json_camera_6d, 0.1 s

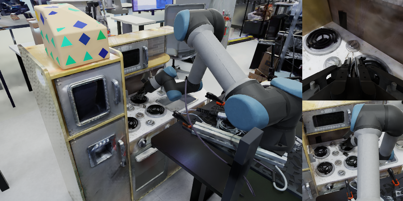R -98 -24 1275, -74 48 47, 16 -55 82, 11. Camera 703, 0 -85 -52
{"arm": {"position": [-0.098, -0.024, 1.275], "rotation": [-0.656, -0.679, -0.329, 0.162, -0.552, 0.818], "gripper": 0.011}}

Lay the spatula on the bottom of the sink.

{"arm": {"position": [-0.104, -0.021, 1.278], "rotation": [-0.654, -0.682, -0.328, 0.161, -0.548, 0.821], "gripper": 0.011}}
